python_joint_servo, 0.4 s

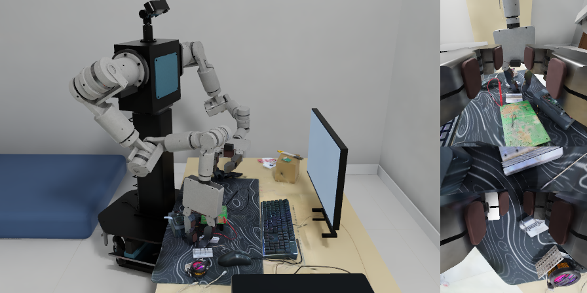R joints 121 -112 -75 -80 151 -112 89, 360 -335 12, -11 0 -99, 97 -21 -10, 34. L joints -101 -65 148 -101 -110 29 90, 375 -120 258, 8 -99 -8, -100 -7 -4, 46. Camera 940 -1678 962, -32 88 -34, 94 34 0
right.servo_j([2.112, -1.954, -1.311, -1.403, 2.638, -1.960, 1.557])
right.gripper.move(0.034)
left.servo_j([-1.763, -1.143, 2.587, -1.765, -1.913, 0.501, 1.571])
left.gripper.move(0.046)

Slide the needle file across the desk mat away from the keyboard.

right.servo_j([2.092, -1.939, -1.331, -1.432, 2.665, -1.977, 1.591])
left.servo_j([-1.760, -1.144, 2.587, -1.764, -1.912, 0.504, 1.576])
left.gripper.move(0.045)
